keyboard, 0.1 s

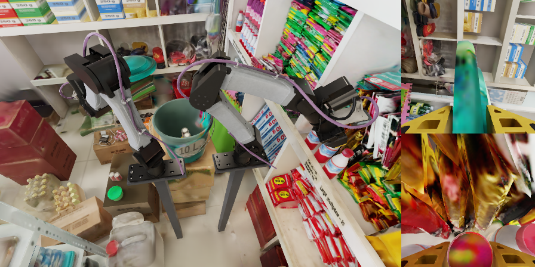R 435 467 383, 74 67 -4, -6 0 -100, 27. L -426 460 714, -12 7 99, -10 -99 6, 23. Camera 638, 0 76 65, 100 0 0

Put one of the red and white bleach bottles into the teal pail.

R> a10 r13 w1 x27 L> x23
